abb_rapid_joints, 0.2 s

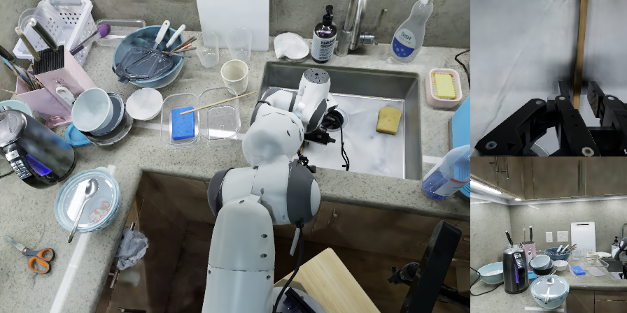R joints -38 73 -16 -63 22 130 -8, 481 -541 -142, -4 5 -100, 76 65 1, 27. Camera 50 -117 964, 42 -15 -89, -53 -84 -11
MoveAbsJ [-37.7,72.6,-16.1,-63.4,22.3,130.1,-8.2], vmax, fine, tool0;
g_MoveTo 26.7;

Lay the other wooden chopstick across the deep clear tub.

MoveAbsJ [-37.6,72.0,-16.2,-64.3,22.2,130.0,-8.3], vmax, fine, tool0;
g_MoveTo 26.5;
